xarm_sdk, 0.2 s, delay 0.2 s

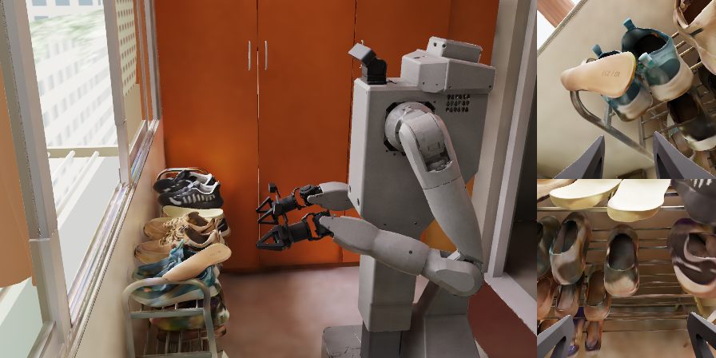R 444 -240 9, 93 0 -38, 0 -100 0, 89. L 473 213 117, 96 19 -20, 2 -77 -64, 37. Base. Camera 572 1660 857, -8 -94 -34, -100 8 0
right.set_servo_cartesian([443.7, -240.4, 9.4, 179.2, -67.9, 0.9])
right.set_gripper_position(841)
left.set_servo_cartesian([473.3, 212.9, 117.5, -107.2, -47.7, -66.0])
left.set_gripper_position(346)
base.move(0.0, 0.0, 0.0)

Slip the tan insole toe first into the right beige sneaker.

right.set_servo_cartesian([443.7, -240.5, 9.4, 179.2, -67.9, 0.9])
left.set_servo_cartesian([480.7, 205.7, 146.4, -100.3, -40.4, -71.2])
left.set_gripper_position(267)
